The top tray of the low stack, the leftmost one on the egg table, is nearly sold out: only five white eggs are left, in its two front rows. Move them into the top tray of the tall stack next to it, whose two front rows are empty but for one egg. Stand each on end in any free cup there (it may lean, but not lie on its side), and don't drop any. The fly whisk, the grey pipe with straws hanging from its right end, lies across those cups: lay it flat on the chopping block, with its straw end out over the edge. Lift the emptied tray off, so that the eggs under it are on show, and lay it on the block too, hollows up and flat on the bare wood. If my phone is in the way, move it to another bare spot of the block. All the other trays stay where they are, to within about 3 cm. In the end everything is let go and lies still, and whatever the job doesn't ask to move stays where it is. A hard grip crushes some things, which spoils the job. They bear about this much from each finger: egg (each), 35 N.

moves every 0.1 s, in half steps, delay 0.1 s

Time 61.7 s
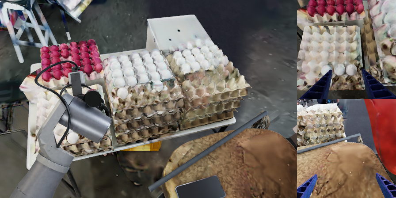C554 R643674287485529595599502514103e656623160 L456666361481571568596501527055e449629255

L484512491
L485514489
L483516489
L483516489
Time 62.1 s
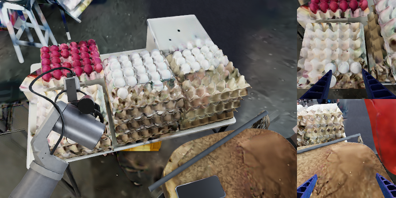C554 R643674287485529595599502514103e656623160 L453670358481571568596501527055e447630252

L486514491
L488516491
L488518493
L488520491
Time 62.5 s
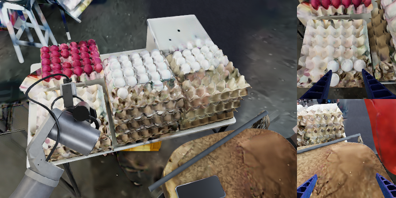C554 R643674287485529595599502514103e656623160 L450674356481571568596500527055e445631249

L488520491
L488518493
L490520494
L488522493
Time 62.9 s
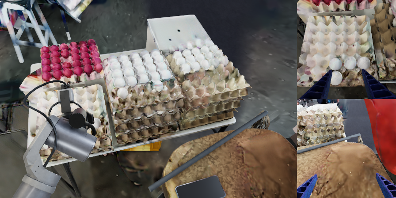C554 R643674287485529595599502514103e656623160 L448678354481571568596501527055e444632246

L488524491
L488524493
L490520492
L490520492
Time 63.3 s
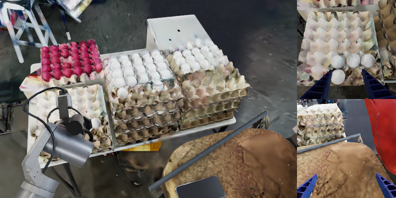C554 R643674287485529595599502514103e656623160 L446684353481571568596500527055e444634243

L490518494
L490520494
L492516494
L492516494
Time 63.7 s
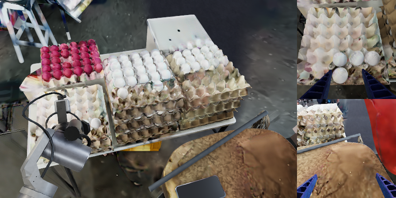C554 R643674287485529595599502514103e656623160 L444688351481571568596500527055e444635241

L492514496
L494512496
L494510496
L496510496
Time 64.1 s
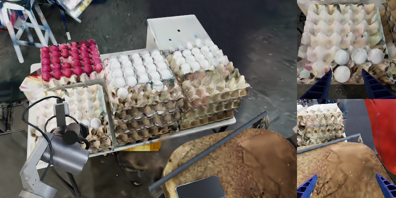C554 R643674287485529595599502514103e656623160 L443691350481571568596500527055e444636240

L496510496
L496508498
L494508498
L496508498
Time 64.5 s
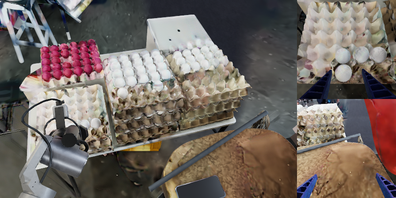C554 R643674287485529595599502514103e656623160 L442692350481571568596500527055e444637239

L496508496
L496508498
L496508498
L496508498
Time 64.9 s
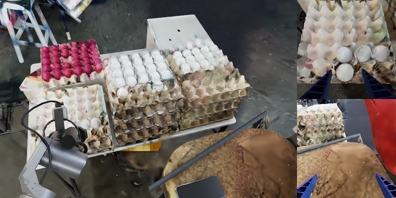C554 R643674287485529595599502514103e656623160 L441694349481571568596500527055e444637238

L496508496
L496508496
L496508498
L498504500
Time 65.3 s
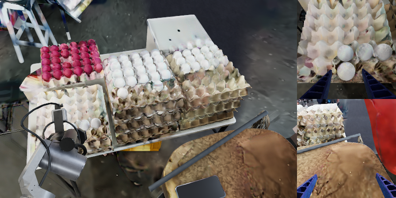C554 R643674287485529595599502514103e656623160 L440696348481571568596500527055e444638238

hold
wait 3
L500508502
L498514502
L498516502
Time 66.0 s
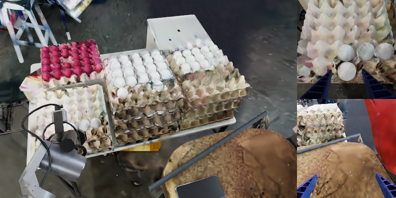C554 R643674287485529595599502514103e656623160 L440698348481571568596500527055e445638238

L498514504
L500514504
L500512504
L500506504
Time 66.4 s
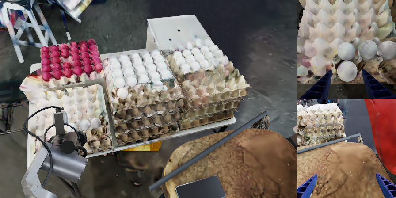C554 R643674287485529595599502514103e656623160 L440701349481571568596500527055e446639238

L498506504
L498506504
L500508502
L500508504
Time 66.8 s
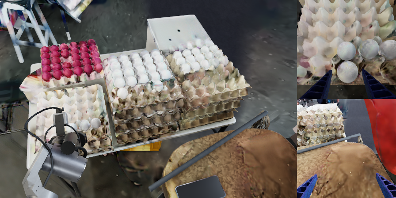C554 R643674287485529595599502514103e656623160 L439703349481571568596500527055e447640238

L500508504
L500508504
L500508504
L500508502
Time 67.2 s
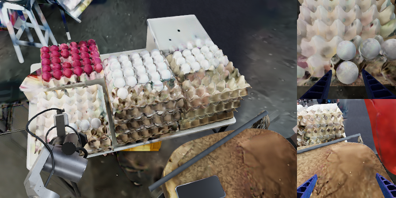C554 R643674287485529595599502514103e656623160 L439705349481571568596500527055e447641239

L500506502
L500506504
L500506504
L500504504502502500494
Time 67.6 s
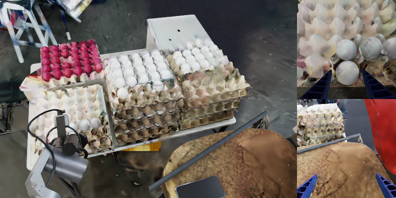C554 R643674287485529595599502514103e656623160 L439706350481571568596500527055e448642239

L500500502502502500494
L500500500500500498488
L500500500500500498488
L498498502500500500488
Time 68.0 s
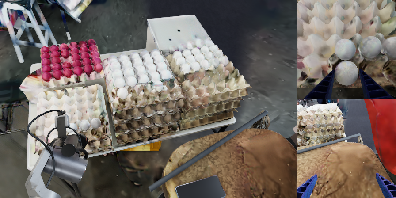C554 R643674287485529595599502514103e656623160 L439707350482571568597500526044e448642239

L500496502500500500488
L500496502500500500494
L500498500500500500494
L500498500500500500494
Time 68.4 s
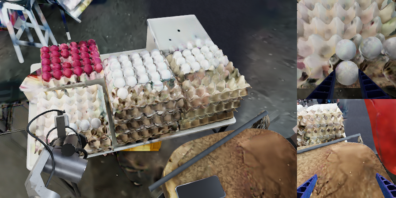C554 R643674287485529595599502514103e656623160 L439707350482571568596500526041e448641239

L500500500500500500504
L502468494
L504436490
L516410499
L530404505
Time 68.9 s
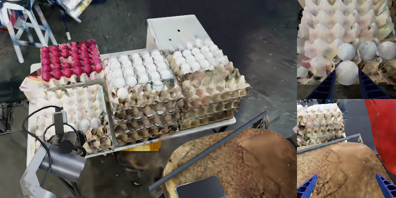C554 R643674287485529595599502514103e656623160 L440698349481571568596500527041e445638239

L551408524
L566416537
L574424543502500500500
L570424543e533494567
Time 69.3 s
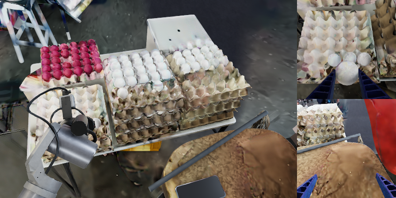C554 R643674287485529595599502514103e656623160 L450680353481571568596500527041e445634245

L574424543
L574426543
L564440541502498500500
L558456537
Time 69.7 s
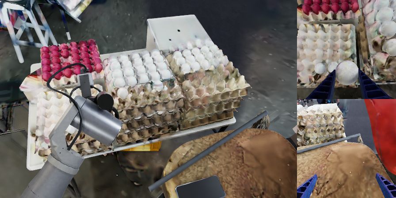C554 R643674287485529595599502514103e656623160 L465665362481571568596500527041e452631258

L543476526
L529486519
L521494515
L523492517
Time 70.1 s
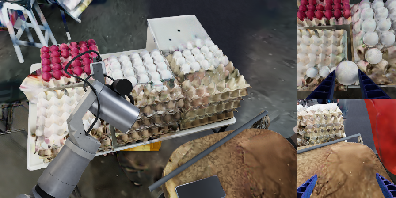C554 R643674287485529595599502514103e656623160 L473660367480570568596500528041e459629266

L519494513
L519498513
L521500513
L525500515
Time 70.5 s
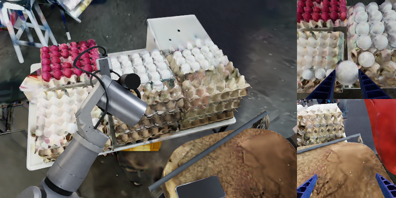C554 R643674287485529595599502514103e656623160 L477659370480570568596500528041e463628269

L525498517
L521500513
L519500513
L521502515
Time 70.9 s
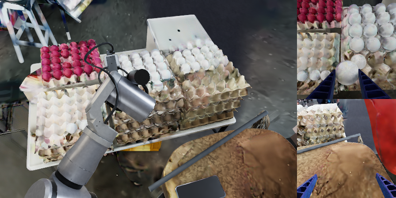C554 R643674287485529595599502514103e656623160 L482658373480571568596500528041e467627273

L525502517
L525502517
L521502513
L521502515
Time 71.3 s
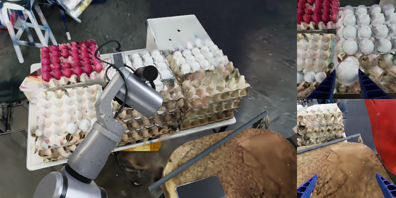C554 R643674287485529595599502514103e656623160 L487659376480571568596500528041e471626275

L523502517
L525502517
L525502517
L519502513
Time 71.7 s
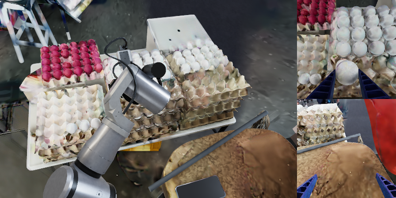C554 R643674287485529595599502514103e656623160 L491659379480571568596500528041e476626278

L519508513
L519512517
L523514517
L521514517
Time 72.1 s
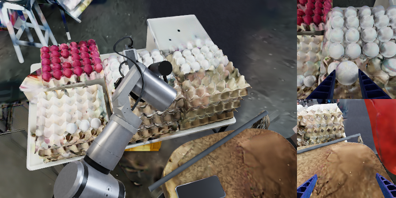C554 R643674287485529595599502514103e656623160 L495661382480571568596500528041e480625280

L515512511
L508516508
L504520508
L504522508
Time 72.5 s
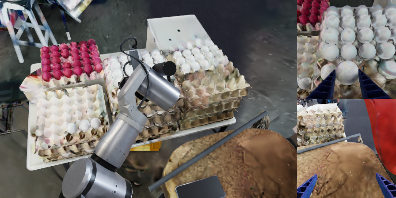C554 R643674287485529595599502514103e656623160 L498663384480570568596500528041e484625281

L502520506
L504518506
L504518504
L502514504
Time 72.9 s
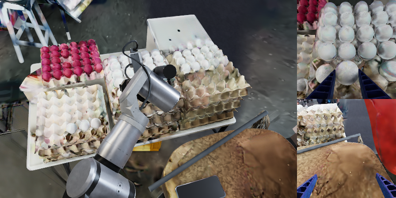C554 R643674287485529595599502514103e656623160 L498667385480571568596500528041e485625281

L502512504
L502512502
L502512502
L500512502
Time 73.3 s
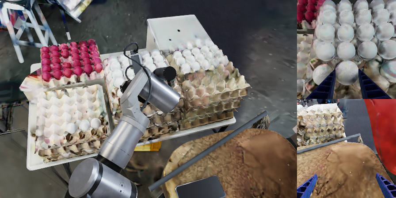C554 R643674287485529595599502514103e656623160 L499669386480570568596499528041e486626281

L498514500
L498512502
L500514502
L500514500
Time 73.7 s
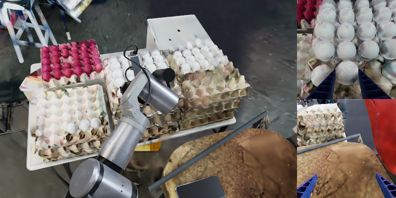C554 R643674287485529595599502514103e656623160 L498671387480570568596499528041e487626281

L500512500
L500512500
L502512502
L500514502
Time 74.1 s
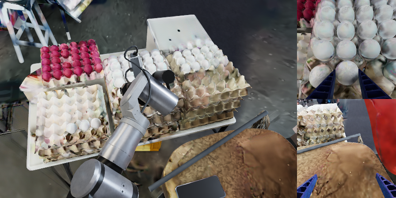C554 R643674287485529595599502514103e656623160 L498673387480570568596499528041e487627281

L500512500
L500506500
L500506500
L500506500
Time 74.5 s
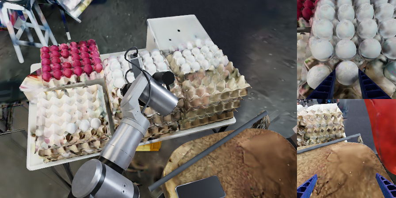C554 R643674287485529595599502514103e656623160 L498674387481570568596499528041e488627281

L500506500
L500506498
L500506498
L500506498
L500506498
L502504500498500500514
L504504500498500500509
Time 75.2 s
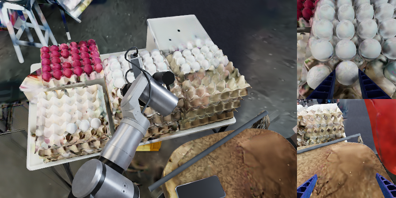C554 R643674287485529595599502514103e656623160 L499674387481570568596499528043e487627281

L504480494500500500505
L499454488
L483436483
L467432478
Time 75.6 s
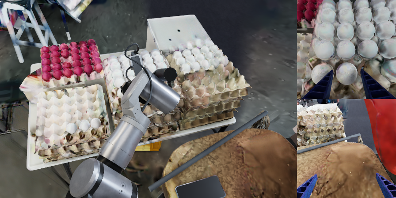C554 R643674287485529595599502514103e656623160 L498668385480571568596500528050e486626281

L463462482
L473488487
L475502485
L473496489
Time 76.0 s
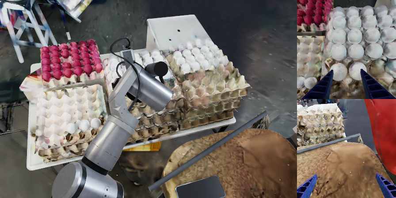C554 R643674287485529595599502514103e656623160 L492662382481570568596499528050e478625279

L478498491
L477500489
L473500487
L471500489
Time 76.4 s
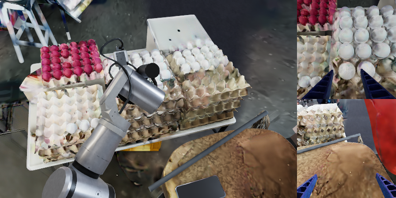C554 R643674287485529595599502514103e656623160 L487661380481570568596499528050e474626277

L473500489
L477500489
L475500489
L473500489
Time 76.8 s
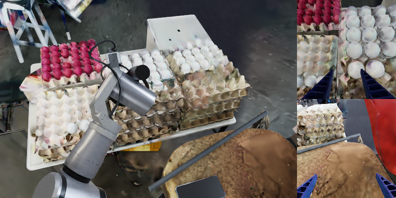C554 R643674287485529595599502514103e656623160 L482661378481570568596499528050e470627275

L473500489
L473500489
L478500491
L478502491500502502500
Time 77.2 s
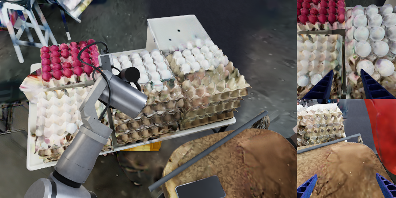C554 R643674287485529595599502514103e656623160 L476661376480571568596499528050e466627272

L476502491
L471502489
L473502489
L478502491
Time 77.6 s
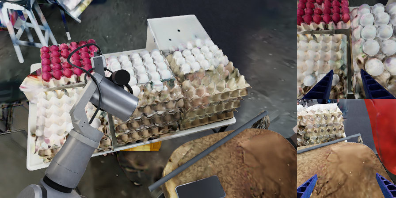C554 R643674287485529595599502514103e656623160 L471662374480570568596500527050e462627269

L478506491
L477508489
L475512487
L475510489
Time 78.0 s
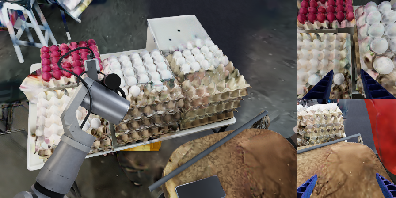C554 R643674287485529595599502514103e656623160 L466663372481570568596500527050e459628266

L480508491
L484512493
L484518491
L481522489
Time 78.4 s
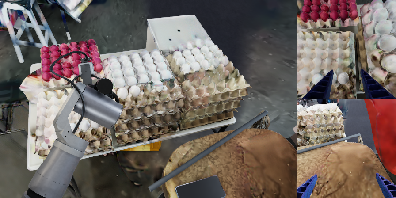C554 R643674287485529595599502514103e656623160 L462666370481570568596500527050e456629264

L482522491e495516484
L486518493e497514488
L492520494
L496524494
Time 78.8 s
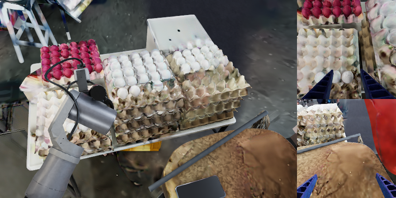C554 R643674287485529595599502514103e656623160 L459670368481570568596500527050e455632261

L496528494
L496530494
L494526494
L498528494
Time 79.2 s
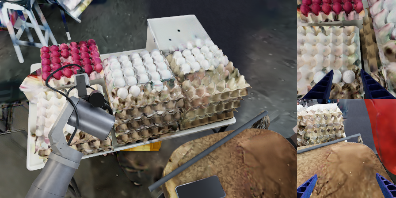C554 R643674287485529595599502514103e656623160 L458675367481570569596500527050e455634259

L502528496
L504532496
L502532496
L502528496
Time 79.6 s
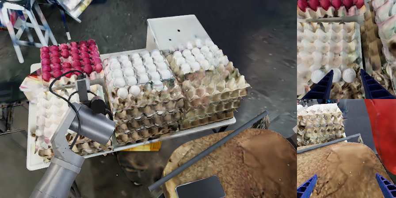C554 R643674287485529595599502514103e656623160 L458680367481570569596500527050e455636258

L502528498
L504526500
L504526498
L504524498
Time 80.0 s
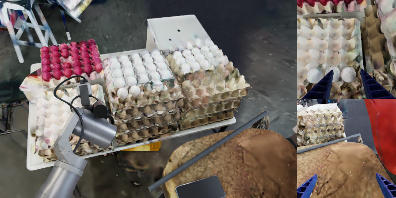C554 R643674287485529595599502514103e656623160 L459685367481570569596500527050e456638257

L504522498
L504520498
L502516498
L502516498
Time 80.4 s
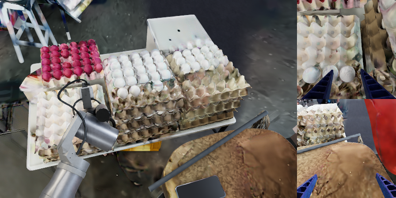C554 R643674287485529595599502514103e656623160 L460689366481570569596500527050e457639257

L502514498
L504514498
L502512498
L502512498
